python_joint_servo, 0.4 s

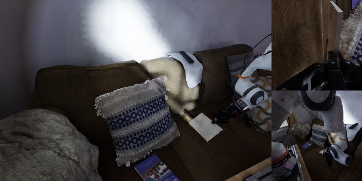R joints -19 58 -5 -114 72 121 -80, 442 -25 284, 10 79 -61, 12 60 79, 7. Camera -15 762 994, 76 -33 -56, -36 -93 7
arm.servo_j([-0.326, 1.009, -0.080, -1.992, 1.260, 2.117, -1.402])
arm.gripper.move(0.007)

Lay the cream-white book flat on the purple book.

arm.servo_j([-0.258, 0.930, 0.006, -2.212, 1.237, 2.119, -1.551])
arm.gripper.move(0.000)
